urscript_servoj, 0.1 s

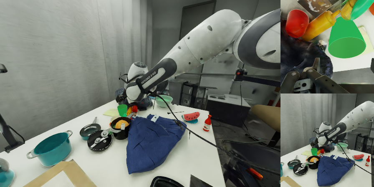R joints 2 53 -12 -75 3 162 13, 874 -111 119, 55 -17 -82, 30 95 1, 88. Camera 429 357 410, 50 -80 -33, -85 -53 -1
servoj([0.0399, 0.9284, -0.2110, -1.3010, 0.0540, 2.8205, 0.2312])
rq_move(2)

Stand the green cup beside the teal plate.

servoj([0.0399, 0.9186, -0.2098, -1.3144, 0.0543, 2.8164, 0.2293])
rq_move(1)
